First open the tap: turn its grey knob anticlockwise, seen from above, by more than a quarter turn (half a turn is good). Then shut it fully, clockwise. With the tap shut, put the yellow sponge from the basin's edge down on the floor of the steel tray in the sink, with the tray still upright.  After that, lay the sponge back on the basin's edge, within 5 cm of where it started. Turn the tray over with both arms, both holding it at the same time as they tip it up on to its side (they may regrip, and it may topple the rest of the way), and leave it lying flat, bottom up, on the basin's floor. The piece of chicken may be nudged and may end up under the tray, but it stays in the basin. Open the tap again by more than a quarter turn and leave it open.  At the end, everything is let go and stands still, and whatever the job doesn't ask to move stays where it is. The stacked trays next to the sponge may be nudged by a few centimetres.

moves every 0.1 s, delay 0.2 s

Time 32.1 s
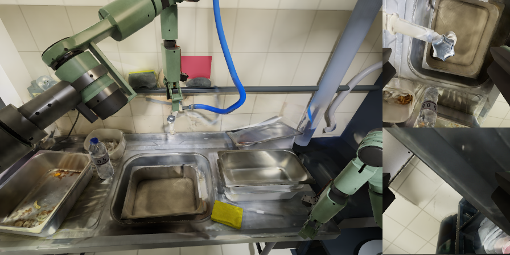C536 R599656321495600501571503570077e639632291 L487584392499600500531500405074e450526332 E500537

L502484503499498501500
R500503499 L501486502500498501500
R500506500 L501493501
R500508500 L501498501
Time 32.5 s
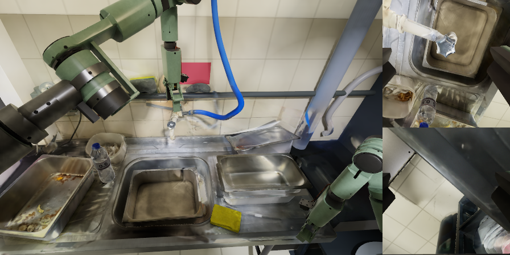C537 R597663319495600501571503571077e639636285 L484587391500600500534500406074e448529328 E500537

R500506500
R500504500
R500503500
hold
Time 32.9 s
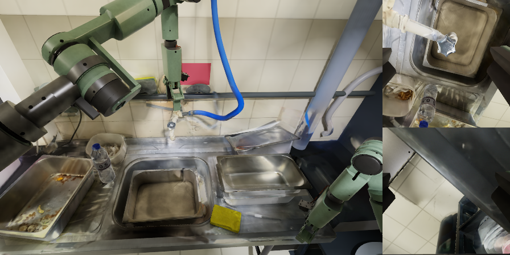C537 R597665319495600501571503571077e640637284 L485587391500600501535501406074e448527328 E500537

hold
hold
hold
hold
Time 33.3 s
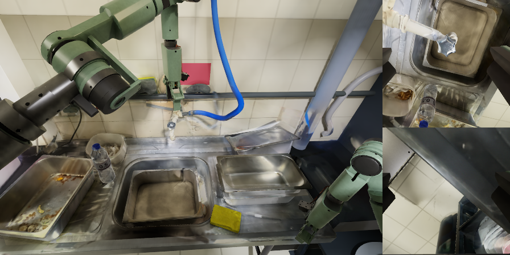C537 R597666319495600501571503571077e640637283 L485587391500600500535501406074e448527328 E500537

hold
hold
hold
Le499504501
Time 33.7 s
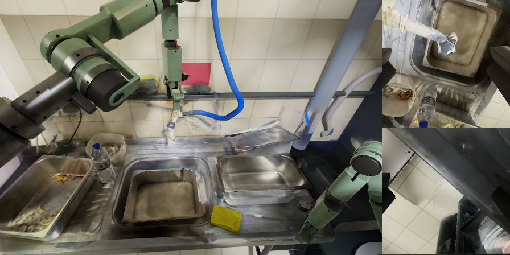C537 R597666319495600501571503571077e640637283 L485587391499600500535500406074e448526328 E500537

Le499505501
Le499505501
Le499505501
Le499499501
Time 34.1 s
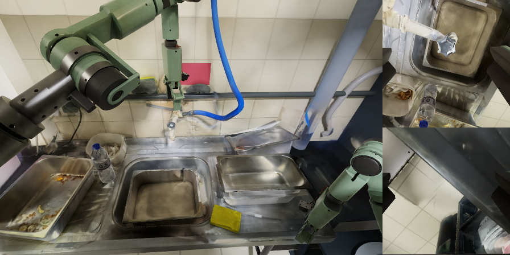C537 R597666319495600501571503571077e640637283 L485587391499600500535500406074e448526328 E500537

L501500500500498499500e499501502
L502501500500494499500e499504502
L503504501500492499500e499507503
L504505501500490499500e499509504
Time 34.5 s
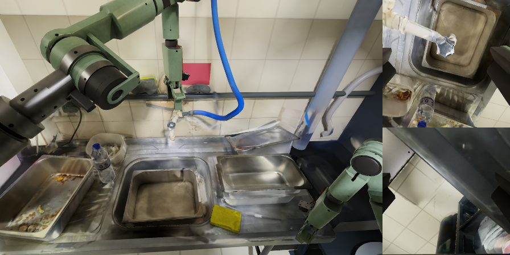C537 R597666319495600501571503571077e640637283 L485587391500600500538500407074e448527328 E500537

L505505500500488499500e499511504
L506506500500486498500e498513505
L507508499500485498500e498514505
L506509498499484499500e499514504
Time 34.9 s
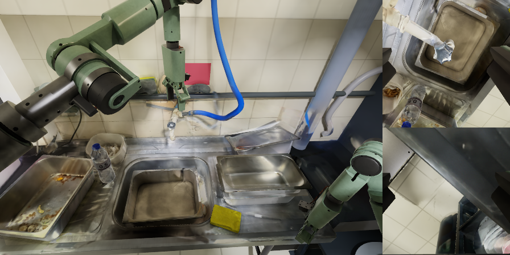C537 R597666319495600501571503571077e640637283 L487588391502600501553500415074e448531330 E500537

L507510497499483499500e500516504
L508510496500482498500e497519505
L508512494499482499500e496520505
Re502496495 L507515493498482499500e497522506
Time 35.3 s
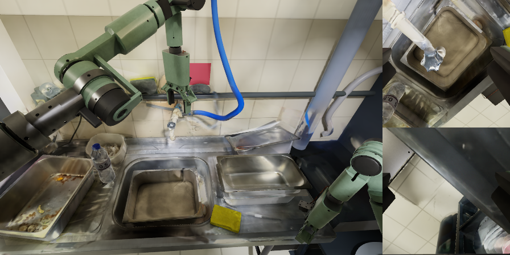C537 R597666319496600500571503571077e640637283 L491592391504600501573498432074e447538332 E500537

Re503492493 L508513492499481499500e495523507
R500495499 L508515488498482500500e496521504
L507515487498483500500e497520503
L506516486498483500500e496521503
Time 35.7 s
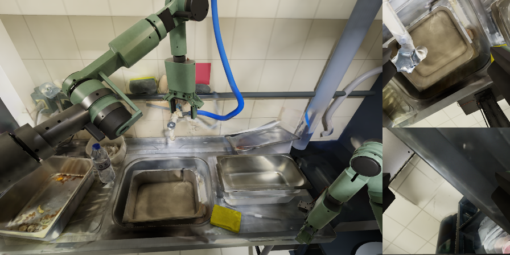C537 R597666319496600501570503571077e640637283 L494597387505600501589496455074e446547334 E500537

L506517485498484500500e497521502
L506516484498485501500e497519501
L505516483497486501500e498517500
L504516482497487501500e497519500
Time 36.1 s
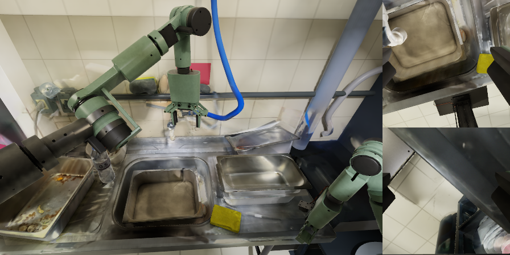C537 R597666319496600501570503571077e640637284 L497604381505600499598495480074e444556335 E500537

L503514483498488501500e497517500
L502513484498489501500e497516500
L501512485498491502500e497513500
L501510487499492501500e498510500
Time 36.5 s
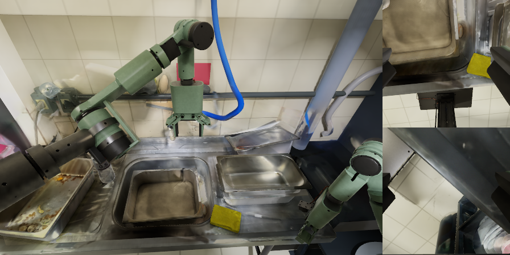C537 R597666319496600501570503571077e640637284 L499611373503600496600497502074e443563335 E500537

L501508490499494501500e498510500
L501506493499496501500e499506499
L500503495e499504500
L499501498e499502500
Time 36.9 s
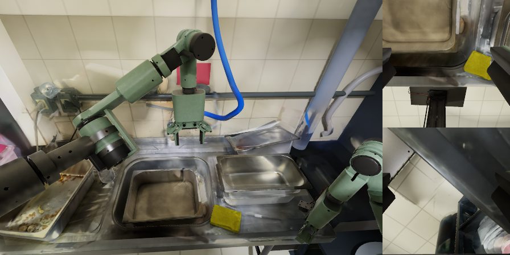C537 R597666319496600501570503571077e640637284 L500615369502600495599498510074e442567334 E500537

hold
hold
hold
hold
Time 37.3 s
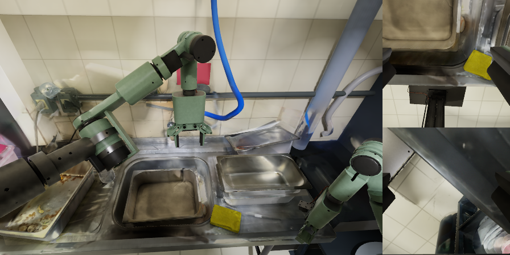C537 R597666319496600501570503571077e640637284 L500615368502600495599499511074e442569334 E500537

L501502500500498500500e499502500
L504509500500495498500e498508500
L508519499499492496500e495517499
L511528497498488496500e493523499
L513535495497485495500e490529497
L515540492496482493500e487536495
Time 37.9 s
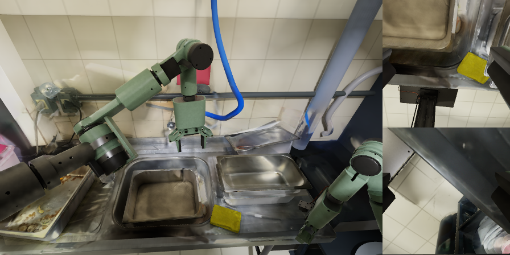C537 R597666319496600501570503571077e640637284 L503623367507600494597495524074e440575334 E500537

L516544489495480492500e485541493
L517547484494479492500e484543490
L518546481492478492500e483543487
L518545477490478491500e483543484
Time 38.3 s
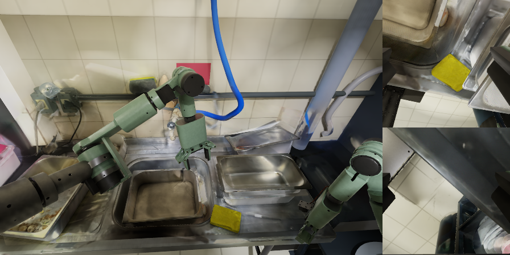C537 R597666319496600501570503571077e640637284 L509638364519598492586488549074e436588331 E500537

L517541475490477492500e482542482
L516538472489478492500e482540480
L514533472488480493500e483536479
L513527473489482494500e485531480
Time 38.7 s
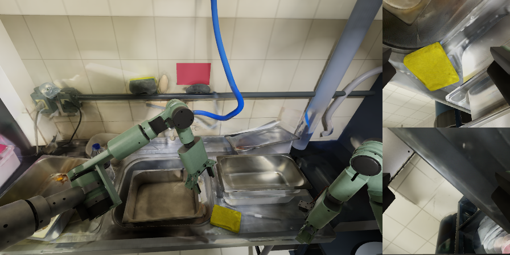C537 R597666319496600501570503571077e640637284 L518658353537592487559488580074e428607324 E500537

L511522475490485494500e486527481
L508516478491487495500e488522483
L506511484493490497500e491515488
L503506491496495498500e496508493
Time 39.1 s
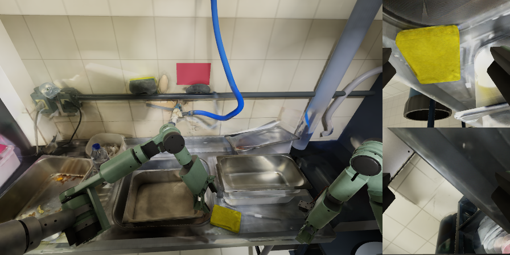C537 R597666319496600501570503571077e640637284 L523667343548586483537497593074e422619317 E500537

L500502497e498503497
hold
hold
hold
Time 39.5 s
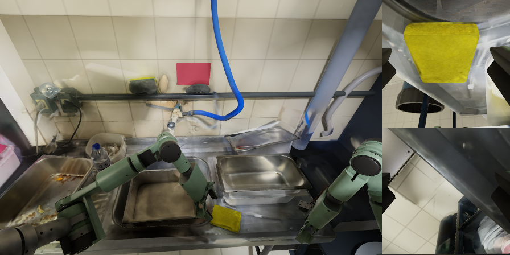C537 R597666319496600501570503571077e640637284 L524670340550585483533500595074e420622314 E500537

hold
L503505499
L505511498
L505513498
L506512498e494494508
L506511498500499501500e492491511
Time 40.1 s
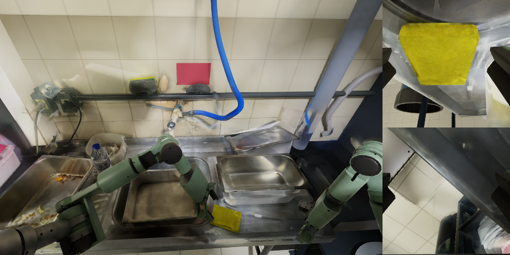C537 R597666319496600501570503571077e640637284 L525672340551585483532500595074e420622314 E500537

L503511499
L503508500
L503506499
L502503499501500500495e494496506
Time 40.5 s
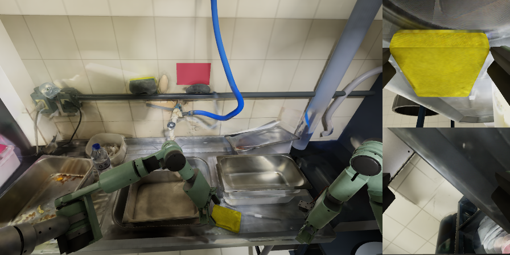C537 R597666319496600501570503571077e640637284 L527677339550585483531501595074e419621316 E500537

L500501500501500500495e493495507
L499501501500500500495
L500499500500500500493
L500499500500500500493
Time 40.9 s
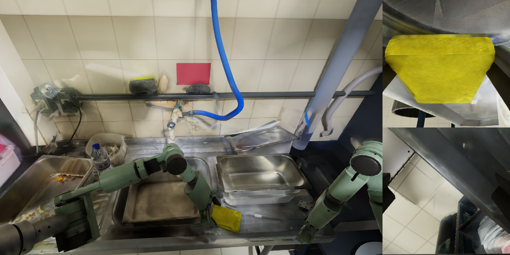C537 R597666319496600501570503571077e640637284 L528679338550585483531500595069e418620317 E500537

L500500500500500500493
L500500500500500500493
L500500500500500500493
L500500500500500500493
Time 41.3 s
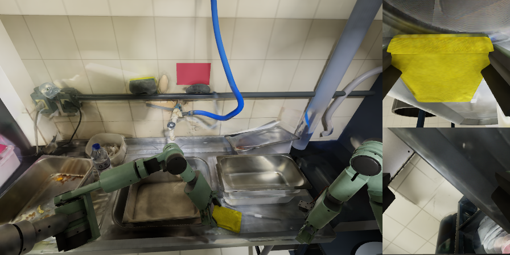C537 R597666319496600501570503571077e640637284 L528679338550585483531500595063e418620317 E500537

L500499500500500500495
L500499500500500500506
L497495500
L493490500
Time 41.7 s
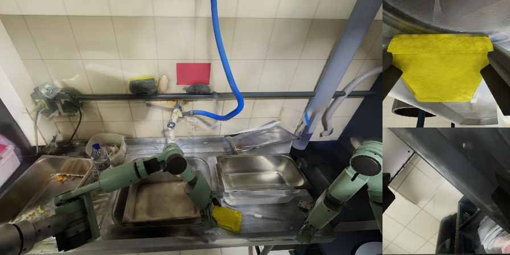C537 R597666319496600501570503571077e640637284 L528679338550585483531500595062e418620317 E500537

L492488500
L492488500e488492511
L492488500e487491512
L493490502
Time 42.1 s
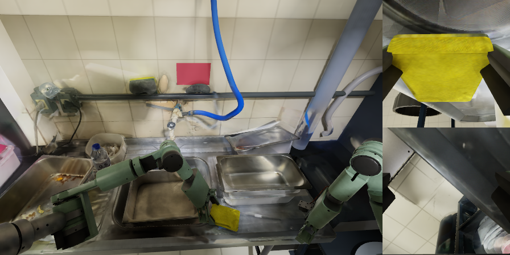C537 R597666319496600501570503571077e640637284 L525674338550585483531501595062e415619318 E500537

L497495501
L499498500
hold
hold
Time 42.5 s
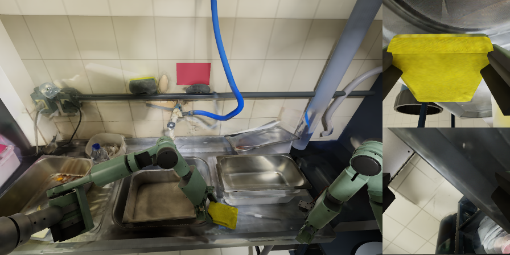C537 R597666319496600501570503571077e640637284 L523672339550585484531500595062e413618321 E500537

hold
L488502506500498499500e488506497
L457510520501494498500e459520488
L420518532504489497500e430531475
L396521535506487499500e415531463
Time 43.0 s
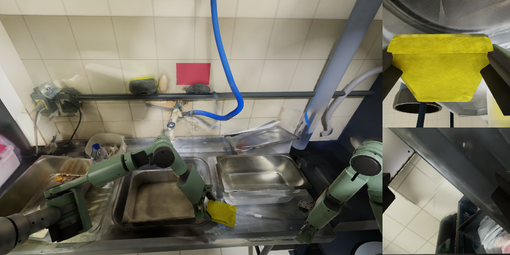C537 R597666319496600501570503571077e640637284 L516672342552584486528498596062e403621318 E500537

L393519529507487502500e421523460
L425512516505491502500e447512470
L468506505502497501500e477504487
L494501500
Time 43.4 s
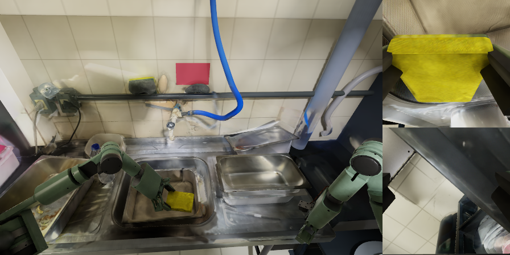C537 R596666319496600501570503571077e640637284 L475680354552585503511490599062e378630307 E500537

hold
hold
hold
L501507505499496500500e501500499
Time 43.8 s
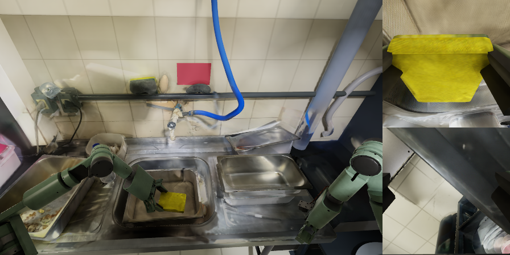C537 R597666319496600501570503571077e640637284 L474680354552585503511490599062e374631304 E500537

L502525519496487499500e502502498
L500546532493478499500e503503496
L495555537493474499500e504503496
L490553533495477499500e503503495
L490535521498485500500e501502497
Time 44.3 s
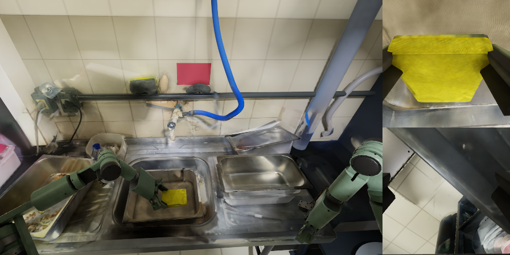C537 R597666319496600501570503571077e640637284 L475696367552584512481498598062e375632303 E500537

L496513507499494500500e500501498
L499503501
hold
hold
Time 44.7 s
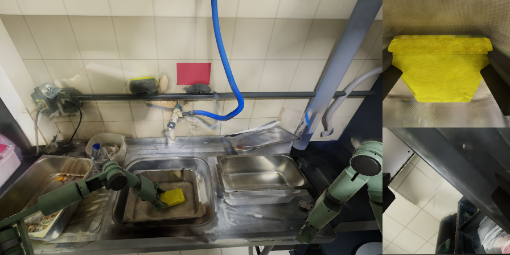C537 R597666319496600501570503571077e640637284 L472706372550585516468500595062e376633302 E500537

hold
L503504502
L506509503
L507510502e518509492
L506509502e520511489
L506508501
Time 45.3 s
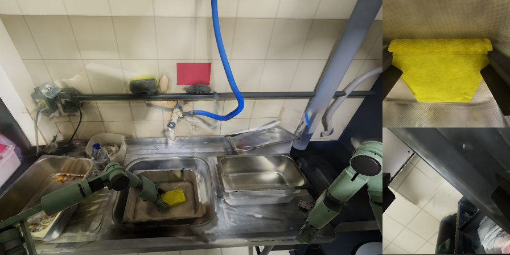C537 R597666319496600501570503571077e640637284 L474708373550585517469500595062e378634302 E500537

L503504500500501500514
L501500500501501500513
L500499500500500500510
hold
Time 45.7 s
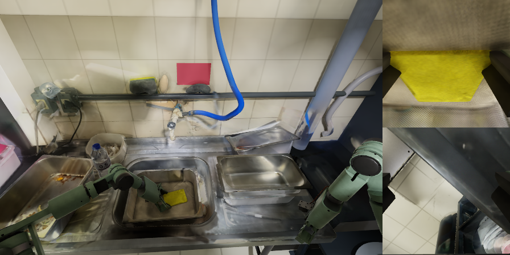C537 R597666319496600501570503571077e640637284 L475711374551585517469500595071e383636300 E500537

hold
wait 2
L497495499
L494490498
L493488498e502507489
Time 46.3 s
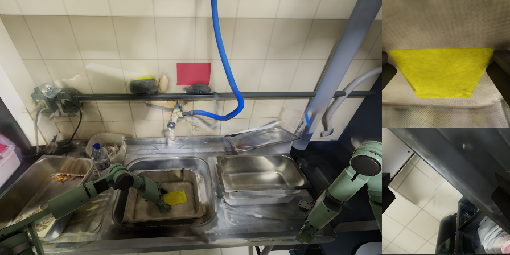C537 R597666319496600501570503571077e640637284 L475710373551585516469500595073e383636299 E500537

L492488498e505508487
L494489496
L493489497
L494490498
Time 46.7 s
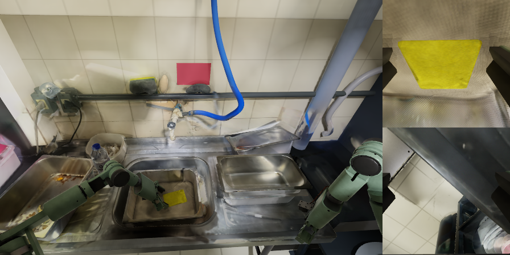C537 R597666319496600501570503571077e640637284 L472704372551585516469500595073e382638297 E500537

L497495499e505504494
Le507504494
hold
hold
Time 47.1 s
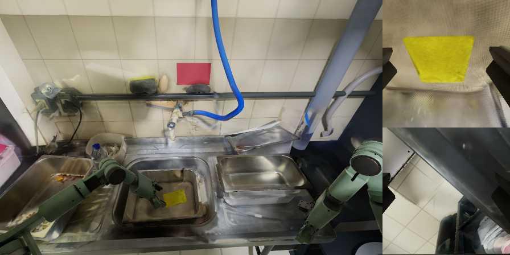C537 R597666319496600501570503571077e640637284 L470702372551585517469500595073e382638296 E500537

hold
L503505501
L506510502
L507511503
L508510503e516505494
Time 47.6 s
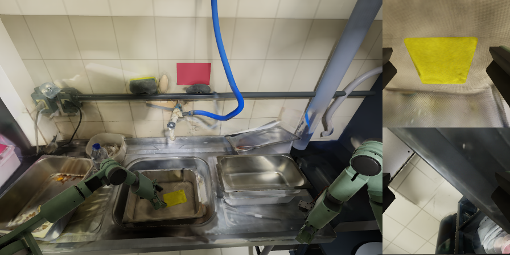C537 R597666319496600501570503571077e640637284 L471704372551585516469500595073e384639295 E500537

L507510502500499500500e517505493
L508510501
L506509501
L505507502
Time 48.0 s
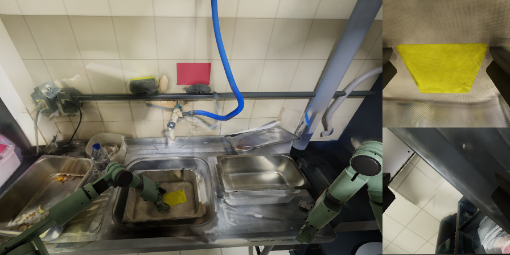C537 R597666319496600501570503571077e640637284 L474709373550585517468500595073e389640294 E500537

L504504502
L502501500500500500495
L500500500500500500495
L500500500500500500495
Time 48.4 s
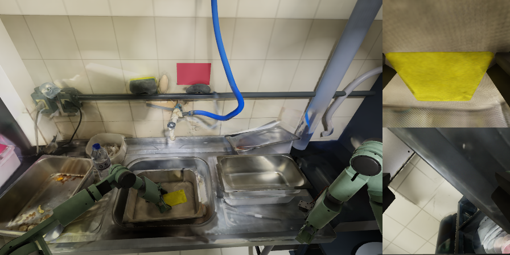C537 R597666319496600501570503571077e640637284 L475711373550585517468501595073e391640294 E500537

L500500500500500500493
L500500500500500500493
L500499500500500500493
L500499500500500500493
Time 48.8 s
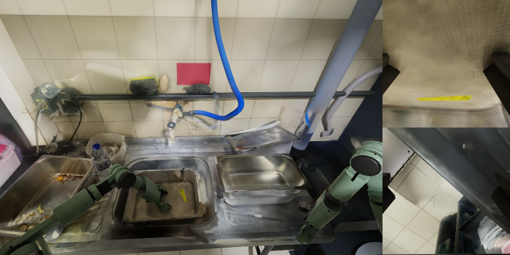C537 R597666319496600501570503571077e640637284 L475711373550585517468500595064e391640294 E500537

L500500500500500500493
L500500500500500500495
L500500500500500500495
L497495499500500500506
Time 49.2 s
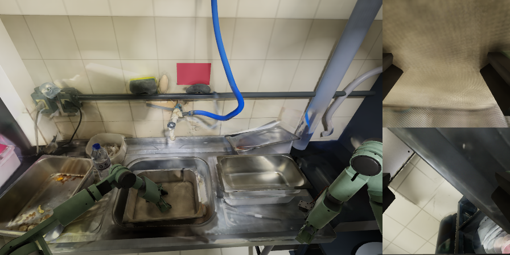C537 R597666319496600501570503571077e640637284 L475711373550585517468500595062e391640294 E500537

L494489498
L493488498
L493489498e499503494
L493489497e500503493
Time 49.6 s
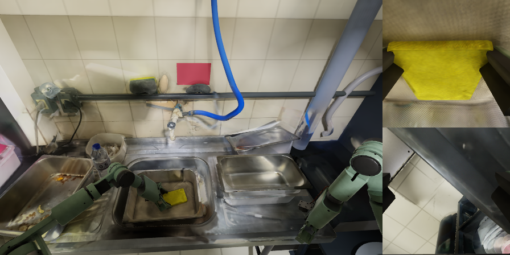C537 R597666319496600501570503571077e640637284 L475708373550585517468500595062e390640294 E500537

L494490497
L497495499
hold
hold
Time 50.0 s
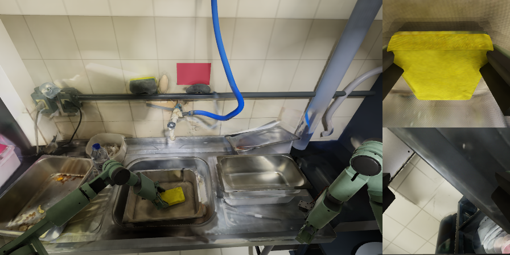C537 R597666319496600501570503571077e640637284 L472704372550585517468500595062e389641292 E500537

hold
L503492496501502499500e498500500
L513472485501507496500e493498501
L523451469501514493500e487496505
L525440454502520492500e484495506
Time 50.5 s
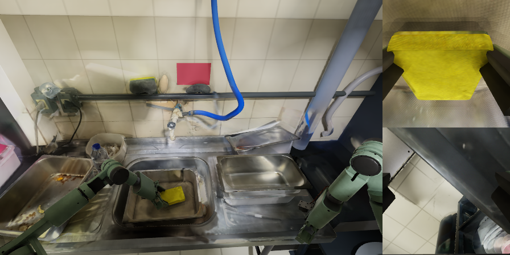C537 R597666319496600501570503571077e640637284 L474699369553583515472500596062e387640293 E500537

L520440445502522492500e483494505
L514450446502520494500e485495504
L506471464502513497500e490497502
L501489487501505499500e496499500
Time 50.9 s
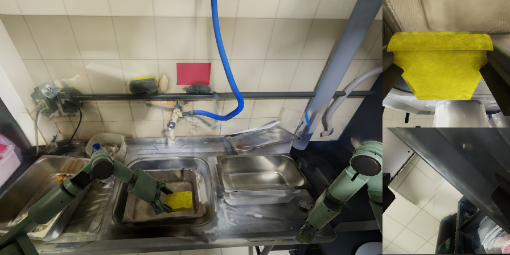C537 R597666319496600501570503571077e640637284 L483675347565576499503499600062e381639294 E500537

L500498498
hold
hold
hold
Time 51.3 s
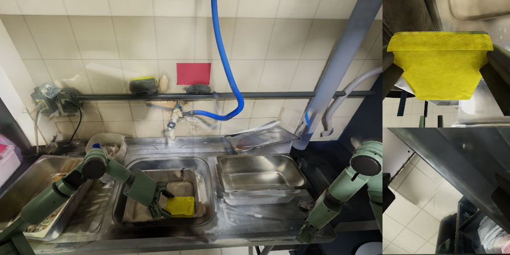C537 R597666319496600501570503571077e640637284 L483672343565576497507498600062e383638297 E500537

L510501500499501500500e509499505
L536503500498505502500e532494518
L564503498499510504500e558486532
L578500494500513506500e573476537
L576497490501514508500e577469534
L562494489503513508500e567468525
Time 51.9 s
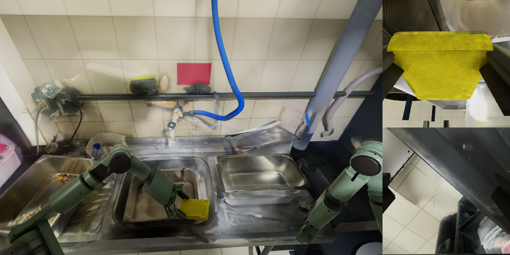C537 R597666319496600501570503571077e640637284 L502674343561579489517501598062e396634303 E500537

L538496493503508506500e543477514
L516497497501503502500e518490505
L503498500
hold
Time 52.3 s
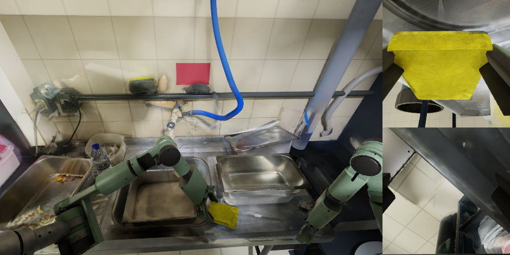C537 R597666319496600501570503571077e640637284 L525672339551584483533500595062e420624313 E500537

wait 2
L503505499
L506510499
L508511499501500501500e499494507
L508510499e497491510
